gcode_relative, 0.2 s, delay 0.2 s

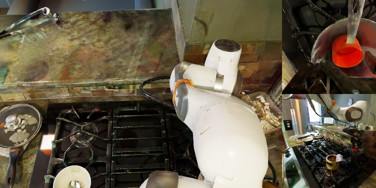R 630 -245 104, -1 0 -100, 33 94 -1, 63. Camera 150 -3 873, 61 -1 -79, -3 -100 -1

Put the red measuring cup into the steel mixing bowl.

G91 G1 X-13.0 Y3.9 Z35.2 A0.0 B-0.3 C-0.1 S88.6
